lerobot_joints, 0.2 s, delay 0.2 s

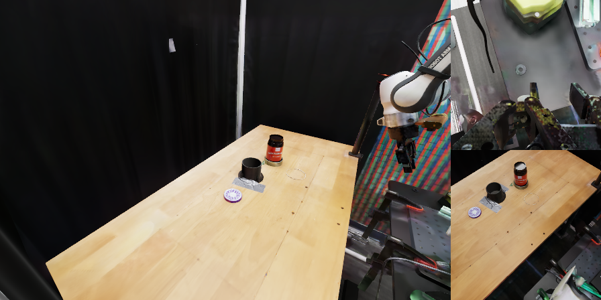R joints -20 1 -21 -156 -14 132 -15, 183 -214 83, -45 11 -89, 25 97 0, 40. Camera 363 662 460, 55 -69 -48, -78 -63 1
{"j1.pos": -19.9, "j2.pos": 1.0, "j3.pos": -20.8, "j4.pos": -156.2, "j5.pos": -14.2, "j6.pos": 132.0, "j7.pos": -15.3, "grip.pos": 46}

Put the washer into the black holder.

{"j1.pos": -22.7, "j2.pos": 11.9, "j3.pos": -22.5, "j4.pos": -153.6, "j5.pos": -14.0, "j6.pos": 136.3, "j7.pos": -18.7, "grip.pos": 46}
